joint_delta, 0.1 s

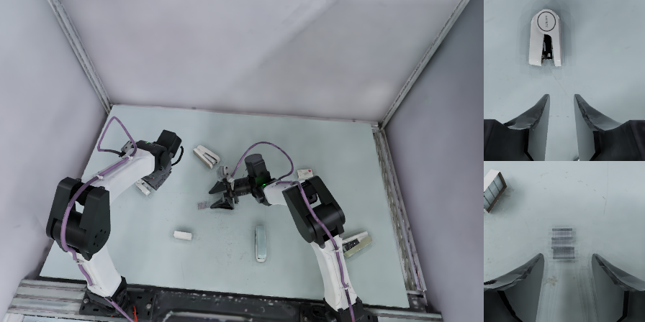R joints 32 134 75 24 -68 -33, 340 83 33, -22 95 -21, 97 23 1, 49. L joints -15 105 75 -50 -33 -77, 367 272 79, 27 48 -83, 90 -44 4, 24. Camera -84 -28 938, 54 2 -84, 7 -100 2

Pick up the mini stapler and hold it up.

R500500500500500500501 L507524502513484469501
